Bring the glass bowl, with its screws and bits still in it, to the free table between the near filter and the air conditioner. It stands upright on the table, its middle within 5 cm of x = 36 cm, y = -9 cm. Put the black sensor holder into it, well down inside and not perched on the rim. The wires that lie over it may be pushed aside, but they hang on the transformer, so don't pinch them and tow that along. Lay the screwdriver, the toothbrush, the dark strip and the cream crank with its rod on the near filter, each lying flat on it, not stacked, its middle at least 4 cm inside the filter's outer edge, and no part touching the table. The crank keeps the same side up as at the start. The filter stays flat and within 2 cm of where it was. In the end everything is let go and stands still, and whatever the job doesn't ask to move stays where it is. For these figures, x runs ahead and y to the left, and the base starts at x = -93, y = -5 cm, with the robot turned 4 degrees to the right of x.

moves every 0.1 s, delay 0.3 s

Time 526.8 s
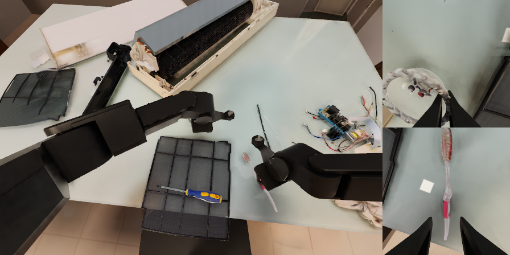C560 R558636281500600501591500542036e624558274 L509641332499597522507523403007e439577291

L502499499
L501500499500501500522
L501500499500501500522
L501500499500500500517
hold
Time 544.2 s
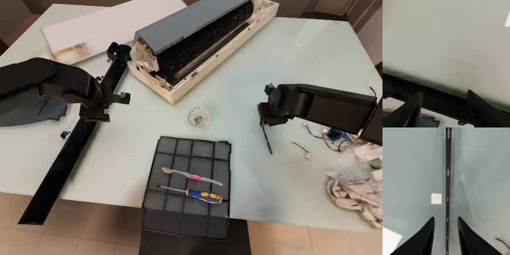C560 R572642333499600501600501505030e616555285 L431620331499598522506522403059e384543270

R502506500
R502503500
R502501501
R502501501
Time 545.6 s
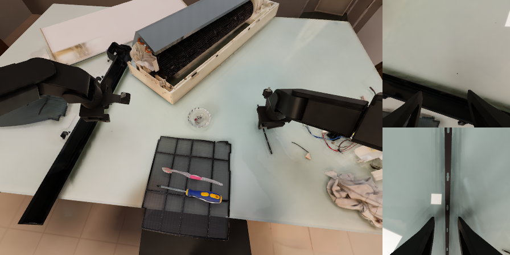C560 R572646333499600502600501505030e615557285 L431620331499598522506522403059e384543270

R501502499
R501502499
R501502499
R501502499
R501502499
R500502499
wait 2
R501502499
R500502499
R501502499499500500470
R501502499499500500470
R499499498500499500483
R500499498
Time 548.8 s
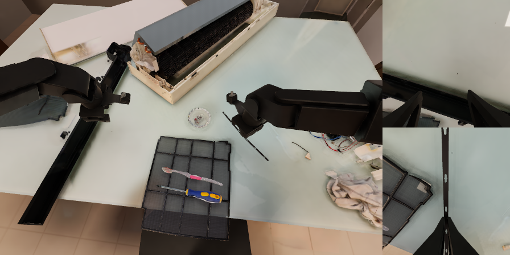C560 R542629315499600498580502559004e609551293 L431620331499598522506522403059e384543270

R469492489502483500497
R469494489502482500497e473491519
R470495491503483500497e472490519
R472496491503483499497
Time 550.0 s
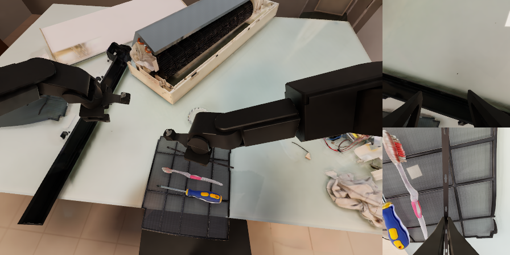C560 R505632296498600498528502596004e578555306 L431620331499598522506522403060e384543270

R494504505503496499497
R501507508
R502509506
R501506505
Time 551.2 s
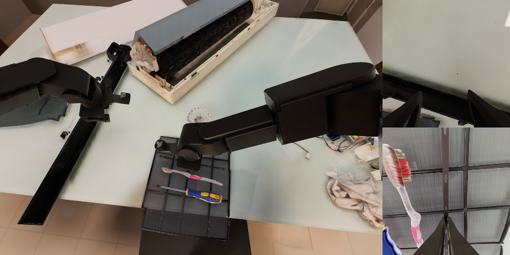C560 R501641295499600500520500598004e570557306 L431620331499598522506522403060e384543270

R502498504
R502498505
R502498505
R502498504
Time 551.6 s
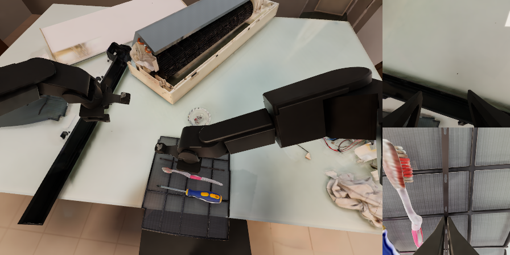C560 R501642294499600500519500598004e570559306 L431620331499598522506522403060e384543270

R502498504
R502498503
R502499502
hold
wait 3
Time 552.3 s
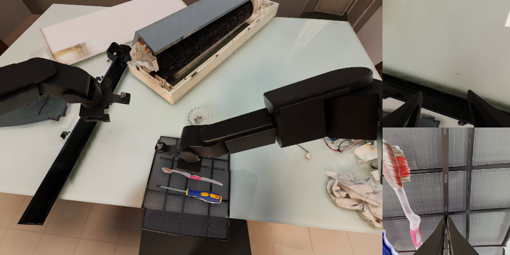C560 R501642295500600500519500598004e570559306 L431620331499598522506522403060e384543270

R500500500500500500514
R500500500500500500513
R500500500500500501511
hold
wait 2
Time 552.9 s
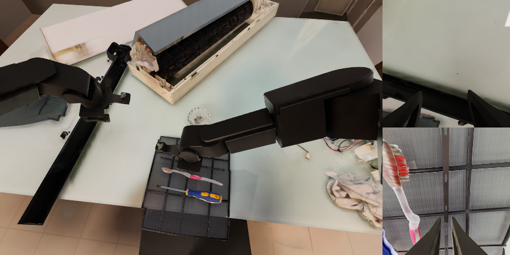C560 R502642295500600500519500598014e570558306 L431620331499598522506522403060e384543270

R501486500
R504473501
R516466502500503501500
R528465508500506501500
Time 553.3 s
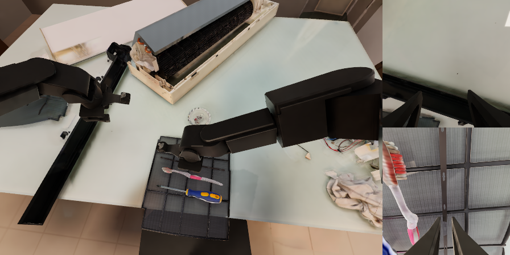C560 R502642294500600500519500598014e573557306 L431620331499598522506522403060e384543270

R535474506500505500506
R533481505500504500506
R530486503500505501506
R531489505500506501500
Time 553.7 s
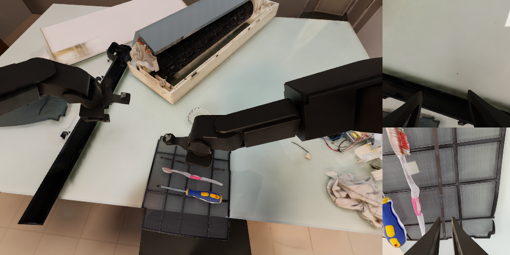C560 R512631296500600500526500597016e582552305 L431620331499598522506522403060e384543270

R534493506500506501505
R533494507500506500504
R534495506500506500506
R533496506500505501505
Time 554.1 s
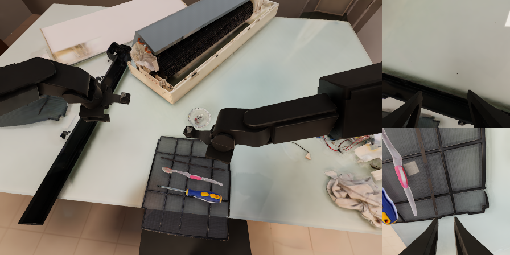C560 R525628298500600500533500594021e596547302 L431620331499598522506522403060e384543270

R534496506500506500505
R535496508501506500500
R533496507500505500505
R535496506500506500500
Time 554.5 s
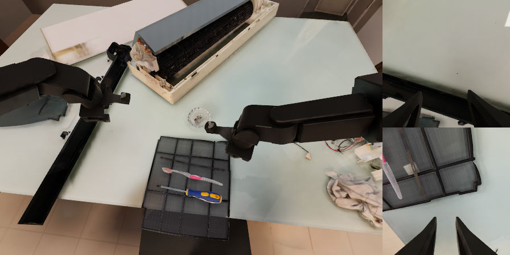C560 R539628300500600500541500591026e608544296 L431620331499598522506522403060e384543270

R534497508501506500505
R536497508500507499500
R535497508500507500505
R536498511501507500500e523491478
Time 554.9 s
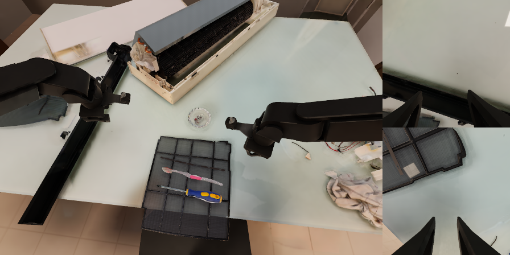C560 R552627301499600500546501589029e619539289 L431620331499598522506522403060e384543270

R538498511501507499505e522492477
R537500509501508499500
R537503505499507499505
R538502506499507499500
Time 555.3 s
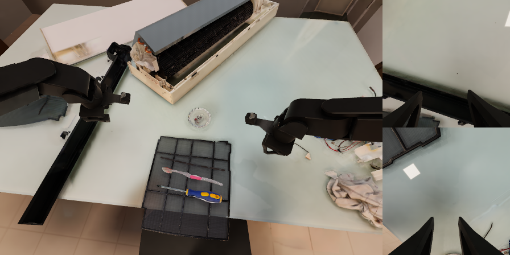C560 R565625305498600501553500585033e627535282 L431620331499598522506522403060e384543270

R539501508500508499505
R538501507500508500500
R538501507500508500506
R538501509501509499505
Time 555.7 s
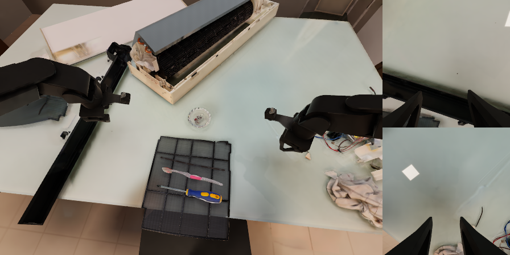C560 R579626306499600500559501581037e633531274 L431620331499598522506522403060e384543270

R538502510501508499505
R536502509500506499500
R525501508500505499500e505500490
R520504508501505500500e503503493
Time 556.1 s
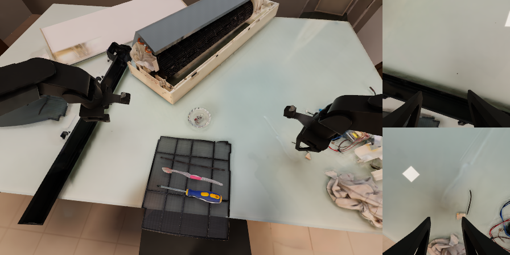C560 R592628307499600500565501576042e637529268 L431620331499598522506522403060e384543270

R516510505501505501500
R521518494497505499500
R517514495498503499500
R511513496498502499500
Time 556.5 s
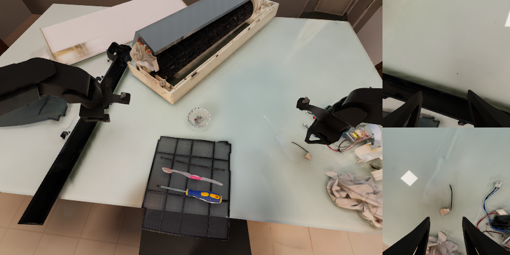C560 R600627313498600503570499572042e639528266 L431620331499598522506522403060e384543270

R506515493
R504516492
R501516492
R499515494
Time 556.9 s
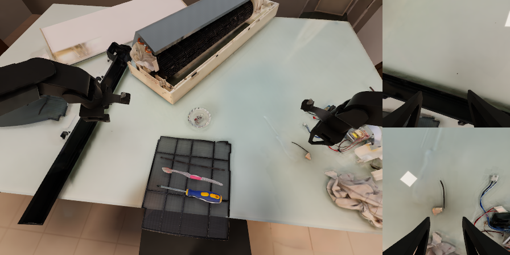C560 R605630314499600503572499570042e639529266 L431620331499598522506522403060e384543270

R499515494
R500515494
R500512493
R499509493
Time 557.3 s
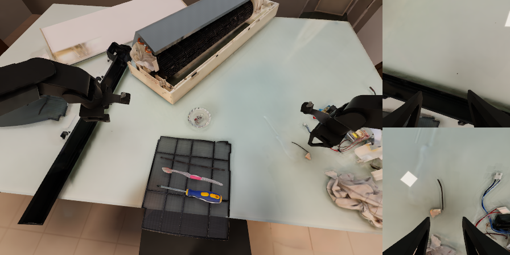C560 R605633314498600503572499569042e638530266 L431620331499598522506522403060e384543270

R499507493
R499507493
R499507493
R498506495
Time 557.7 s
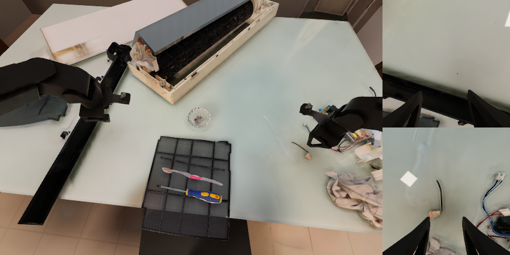C560 R606634313499600503572499569042e638531267 L431620331499598522506522403060e384543270

R499504498
hold
hold
hold
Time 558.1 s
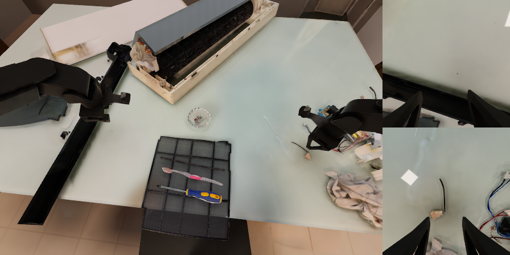C560 R605636312499600501572500570042e638532267 L431620331499598522506522403060e384543270

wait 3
R500507499500500500481
R500513498500500500481
R499515496499500500490
R499509498
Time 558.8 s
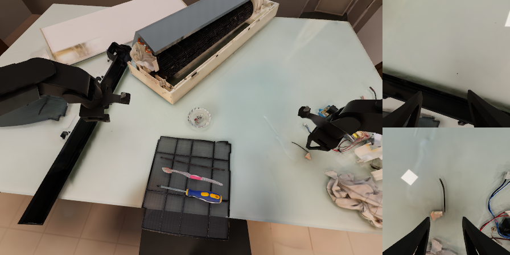C560 R605637312499600502572500570035e637532268 L431620331499598522506522403060e384543270

R500506500
R500506502
R500508500
R500509500
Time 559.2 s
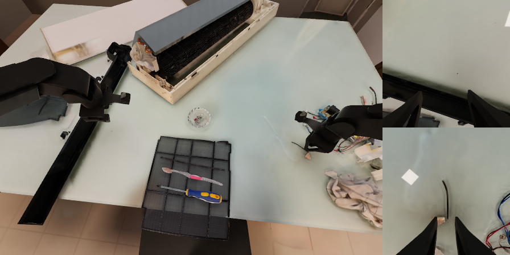C560 R605641311498600501572501570023e636535269 L431620331499598522506522403060e384543270

R500508500
R500506500
R500503501
hold
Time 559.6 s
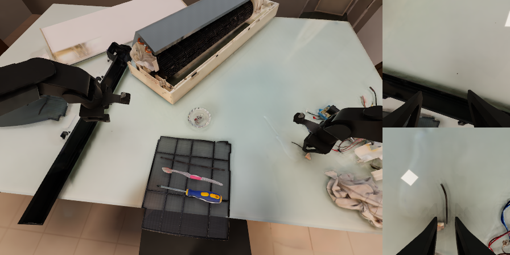C560 R605644311498600501572501570023e635536270 L431620331499598522506522403060e384543270

hold
hold
hold
R499501500
